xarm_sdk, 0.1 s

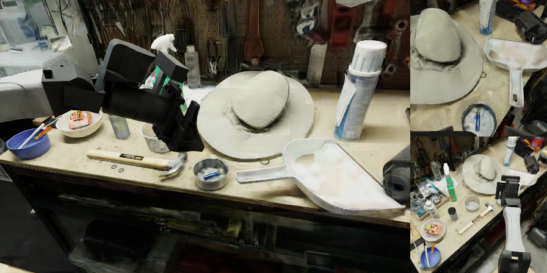R 387 -452 140, 54 -64 -54, -76 -65 0, 72. Camera -35 -620 468, 77 25 -58, 26 -96 -8
arm.set_servo_cartesian([387.4, -451.7, 139.6, -179.6, -57.1, -50.0])
arm.set_gripper_position(828)

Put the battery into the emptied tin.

arm.set_servo_cartesian([380.6, -443.1, 150.6, -179.5, -57.5, -50.1])
arm.set_gripper_position(839)
